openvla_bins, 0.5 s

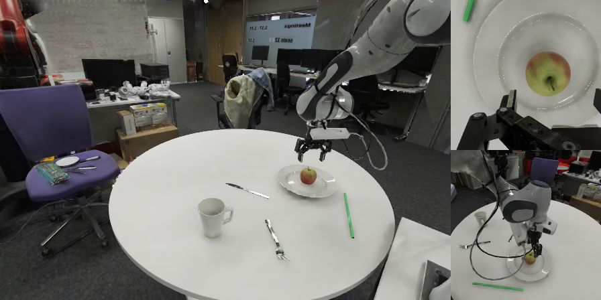R 365 49 957, 0 90 43, -100 3 -8, 87. Camera 581, 0 -90 -44

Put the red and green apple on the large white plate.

128 128 128 128 128 128 254
